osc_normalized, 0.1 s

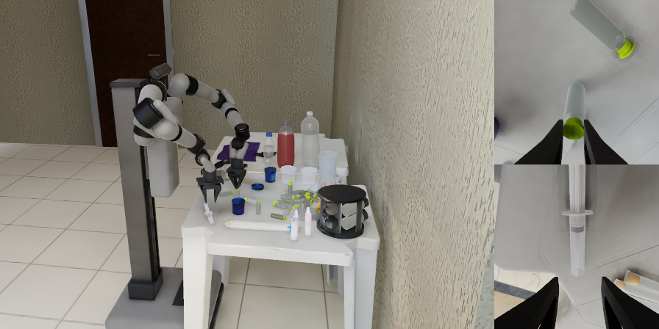R 217 -166 90, -1 0 -100, 94 34 -1, 34. L 302 41 70, 1 0 -100, 26 96 0, 16. Camera 515 -1759 832, -9 94 -34, 100 9 0

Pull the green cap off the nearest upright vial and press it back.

[-0.002, -0.019, -0.090, -0.002, 0.001, -0.006, 0.18, -0.003, -0.002, -0.001, 0.000, 0.000, 0.000, 0.29]
